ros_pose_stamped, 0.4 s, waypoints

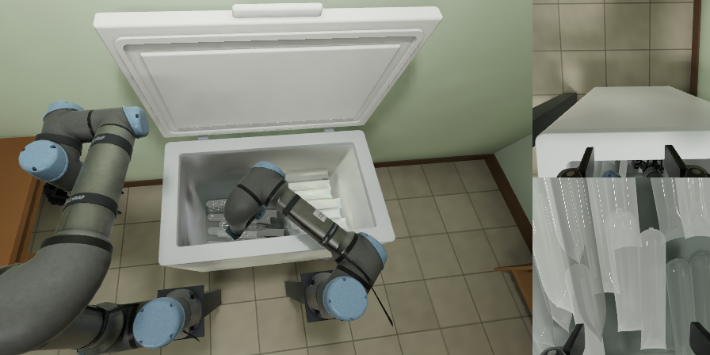R 472 -10 200, -4 -17 -99, 98 -22 0, 88. L 351 409 910, 0 0 -100, 100 0 0, 64. Camera 78 1 1688, 38 -9 -92, -11 -99 5
right_pose: {position: {x: 0.4719, y: -0.0097, z: 0.1998}, orientation: {x: 0.778, y: 0.623, z: -0.067, w: 0.054}}
right_gripper: {position: 0.0876}
left_pose: {position: {x: 0.3505, y: 0.4086, z: 0.9098}, orientation: {x: -0.708, y: -0.706, z: 0.001, w: 0.001}}
left_gripper: {position: 0.0643}

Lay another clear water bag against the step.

right_pose: {position: {x: 0.4692, y: -0.0088, z: 0.1433}, orientation: {x: 0.757, y: 0.653, z: 0.004, w: 0.005}}
left_pose: {position: {x: 0.3501, y: 0.4090, z: 0.9098}, orientation: {x: -0.707, y: -0.707, z: 0.000, w: 0.002}}
left_gripper: {position: 0.0638}
